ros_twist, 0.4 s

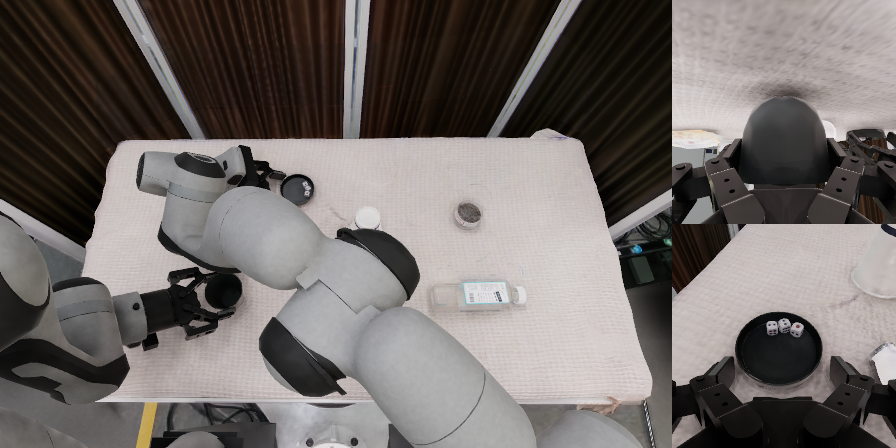R 579 110 17, 21 -75 -63, -96 -28 2, 85. L 324 222 51, 37 -80 -47, 91 42 0, 69. Camera 110 -4 879, 41 0 -91, 0 -100 1

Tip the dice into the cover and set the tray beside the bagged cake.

right_twist: {linear: {x: 0.010, y: -0.030, z: 0.000}, angular: {x: 0.00, y: 0.00, z: 0.00}}
right_gripper: {position: 0.085}
left_twist: {linear: {x: 0.001, y: 0.001, z: -0.002}, angular: {x: 0.00, y: 0.00, z: 0.00}}
left_gripper: {position: 0.030}
